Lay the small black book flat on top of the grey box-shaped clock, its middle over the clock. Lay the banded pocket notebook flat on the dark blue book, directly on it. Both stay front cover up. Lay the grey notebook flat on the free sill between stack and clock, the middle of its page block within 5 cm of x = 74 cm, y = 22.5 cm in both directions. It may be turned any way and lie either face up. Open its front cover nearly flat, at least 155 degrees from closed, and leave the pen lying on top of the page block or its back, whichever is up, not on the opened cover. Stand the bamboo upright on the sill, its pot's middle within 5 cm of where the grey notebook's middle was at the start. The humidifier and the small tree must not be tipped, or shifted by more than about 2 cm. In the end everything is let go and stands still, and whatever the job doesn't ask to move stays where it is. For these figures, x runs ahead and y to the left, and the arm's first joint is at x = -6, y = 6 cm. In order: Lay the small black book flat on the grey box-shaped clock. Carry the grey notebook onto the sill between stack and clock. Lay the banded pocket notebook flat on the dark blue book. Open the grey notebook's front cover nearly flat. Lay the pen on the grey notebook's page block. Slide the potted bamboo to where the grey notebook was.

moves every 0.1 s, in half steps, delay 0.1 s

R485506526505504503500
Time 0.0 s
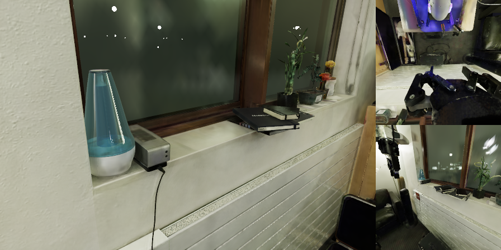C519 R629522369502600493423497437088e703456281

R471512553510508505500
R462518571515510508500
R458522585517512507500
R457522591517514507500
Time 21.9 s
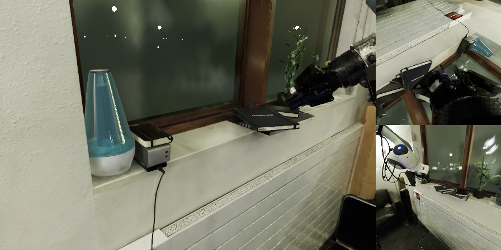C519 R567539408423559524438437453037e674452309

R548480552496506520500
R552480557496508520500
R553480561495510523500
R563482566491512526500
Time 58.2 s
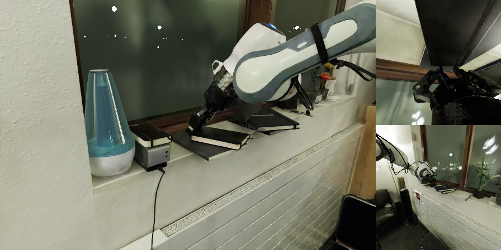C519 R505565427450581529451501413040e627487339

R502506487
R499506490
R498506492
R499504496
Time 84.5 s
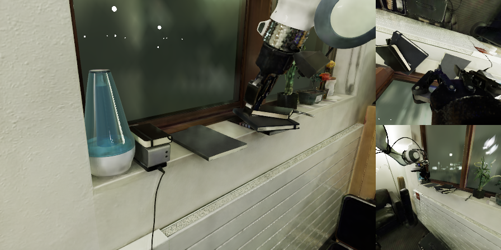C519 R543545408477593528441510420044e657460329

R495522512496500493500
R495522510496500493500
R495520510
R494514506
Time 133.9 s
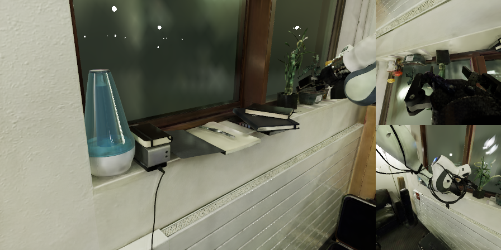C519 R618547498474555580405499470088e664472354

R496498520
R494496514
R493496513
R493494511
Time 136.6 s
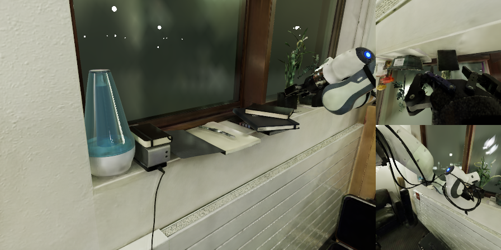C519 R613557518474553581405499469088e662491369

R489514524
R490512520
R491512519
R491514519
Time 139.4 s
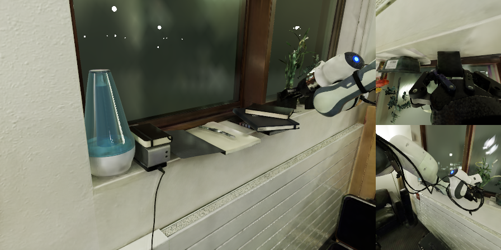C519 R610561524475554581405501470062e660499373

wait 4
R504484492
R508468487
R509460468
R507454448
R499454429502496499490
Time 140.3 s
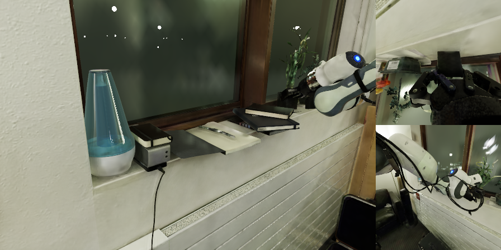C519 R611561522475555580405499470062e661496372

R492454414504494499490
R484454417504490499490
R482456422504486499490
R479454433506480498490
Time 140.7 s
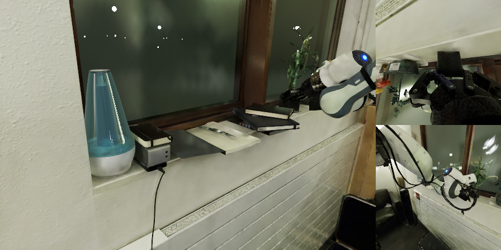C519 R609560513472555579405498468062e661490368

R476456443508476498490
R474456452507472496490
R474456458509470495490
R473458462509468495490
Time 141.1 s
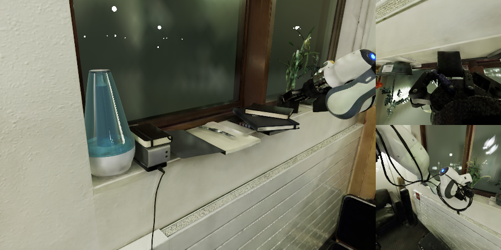C519 R604560504464556575409496459062e666485367

R472458465511468496490
R471458467511468496490
R470462472511468496490
R474470479511472496490
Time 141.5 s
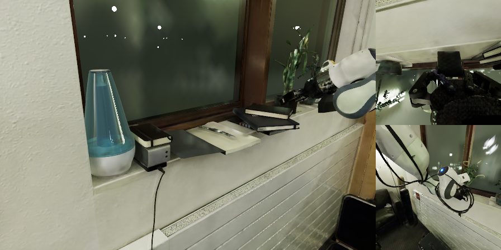C519 R598559496452556568417496445062e676484368

R479476488511476496490
R489478499510482497490
R494482506510488497490
R498484513510490497490
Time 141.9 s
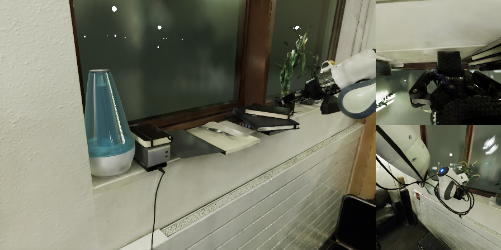C519 R595560493447556564422496438062e682485369

R498484515511492496490
R500490515510494497490
R501496516510496497490
R501502516510496499490
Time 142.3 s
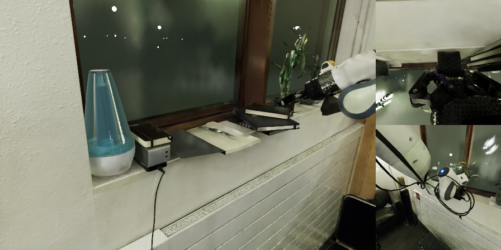C519 R594560492446555563423497437062e684486370

R501506516510496499490
R501506516510496497490
R503506516507496496490
R503506516507496496490
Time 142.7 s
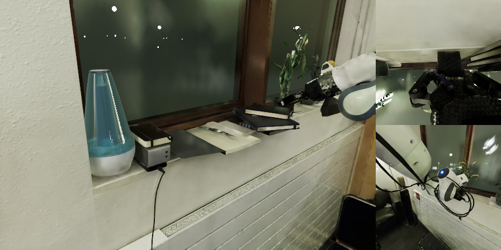C519 R594560492445554564423496436062e684487370

R503506516507496496490
R503506516507496496490
R503506516507496496490
R503504516505498496490
R505504515
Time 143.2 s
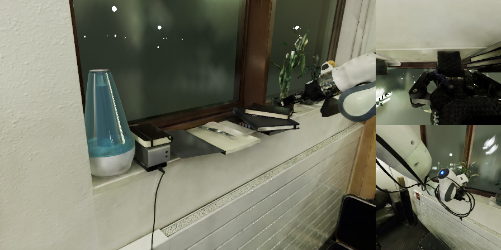C519 R594560493445553564424498435062e684487371

R504504511
R505504509
R504504507
R504504505
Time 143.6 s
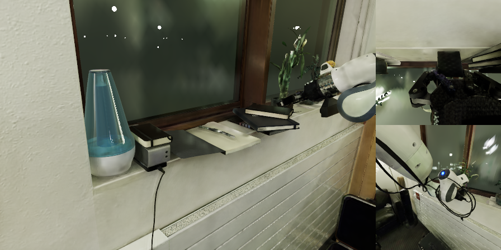C519 R594561494445553564424500435062e684488371

R503504503
R504504501
R504504501
R504504501
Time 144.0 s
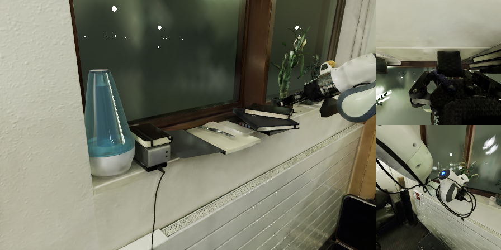C519 R594561494445553564424500435062e683488371

R504504501500500500527
R504504501500500500527
R504502499500500500527
R500498500500500500519
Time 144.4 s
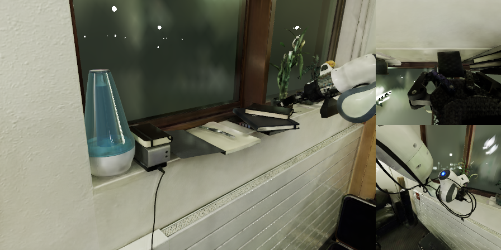C519 R595562495445553564424500435073e684488372

R496486499500500500510
R494480500
R495482497
R494488495
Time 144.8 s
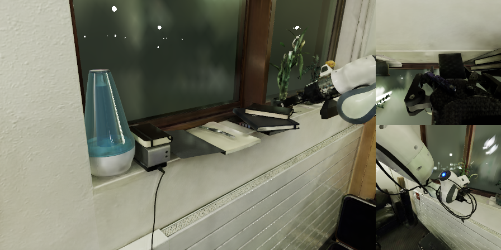C519 R595562495445553564424500435088e684489372

R498494494
R503496495
R505498494
R505500494
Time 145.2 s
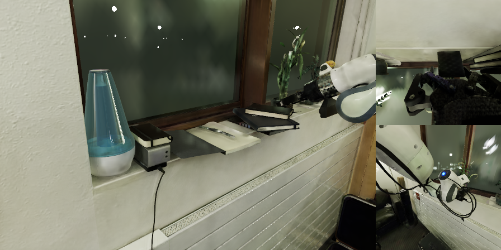C519 R594561495445553564424500435088e683489372

R503502495
R503502495
R503504495
R503504495
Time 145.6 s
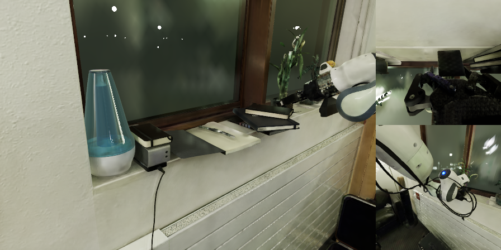C519 R594561495445553564424500435088e683488372

R503502495
R503500497
R504498499
hold
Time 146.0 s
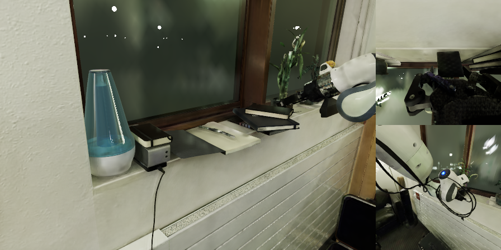C519 R594561494445554564424500435088e684488371

hold
hold
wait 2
R514486483
R529470466
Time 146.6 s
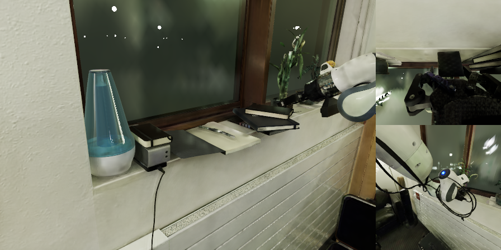C519 R595561494445554564424500435088e684487371

R543456449
R552446438
R557440428497500497500
R559436421494498494500
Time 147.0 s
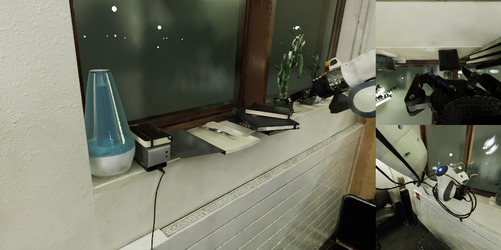C519 R601554488445554564423499436088e690480365

R563428413487498485500
R568422411481498479500
R573412412478500476500
R575408413477500474500
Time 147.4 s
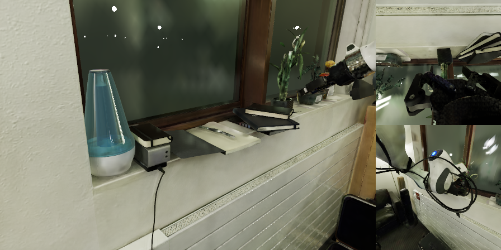C519 R609545477448562559424497435088e700472355

R555432441486498481500
R533456471494498489500
R513474494
R502478506
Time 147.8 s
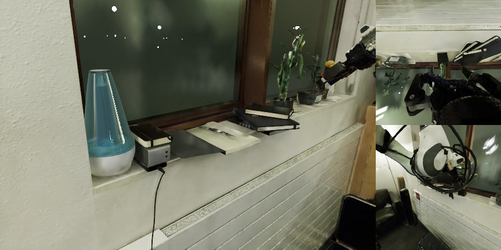C519 R617538467455573552423499436088e708465343

R502470514505498503500
R504464518507498502500
R504466518507498502500
R501472516505500503500
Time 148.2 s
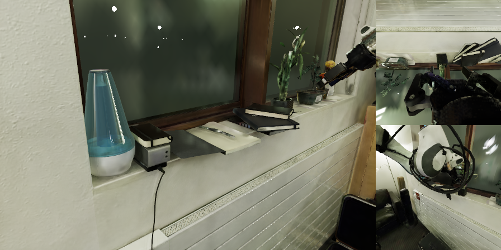C519 R617537467455572553424500435088e708465342

R500482513
R498490507
R497498503
hold
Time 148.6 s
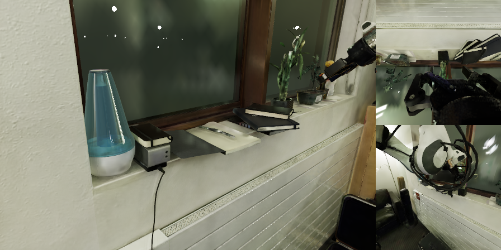C519 R617535468454571554424500435088e708465342

hold
hold
hold
hold
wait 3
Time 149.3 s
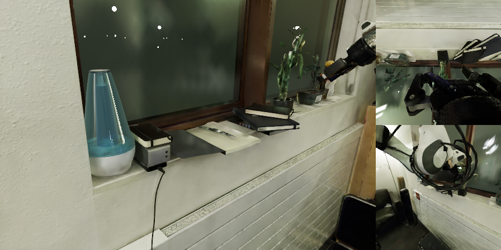C519 R617535468454571554424500435088e708465342

hold
hold
hold
hold
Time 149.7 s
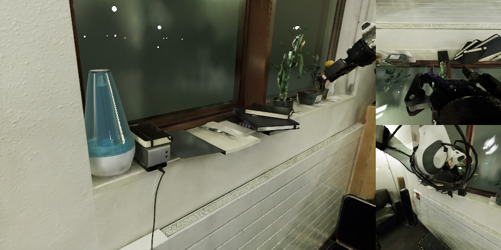C519 R617535468454571553424500435088e708465342

hold
hold
hold
hold
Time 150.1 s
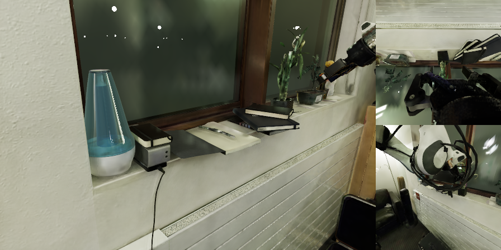C519 R617535468454571553424500435088e708465342

hold
hold
hold
hold
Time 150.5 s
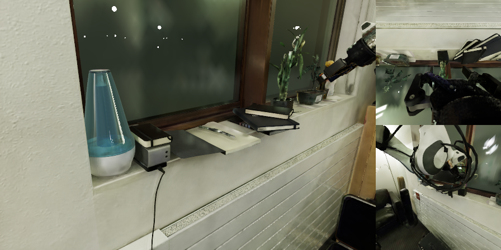C519 R617535468454571553424500435088e708465342

hold
hold
hold
hold
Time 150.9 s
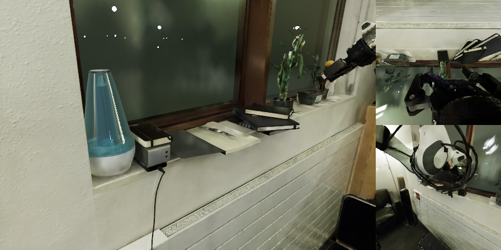C519 R617535468454571553424500435088e708465342

done
